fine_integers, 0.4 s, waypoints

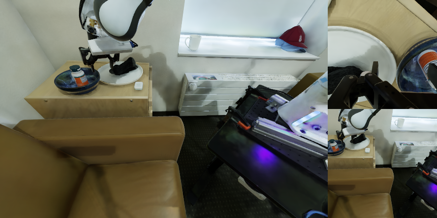R 696 422 79, 31 10 -94, 9 99 13, 75. Camera 157 572 353, 47 -50 -72, -69 -73 5
69624,42159,7886,1552,28187,1646,7526

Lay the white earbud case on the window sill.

63433,33528,4781,8063,29446,434,7023
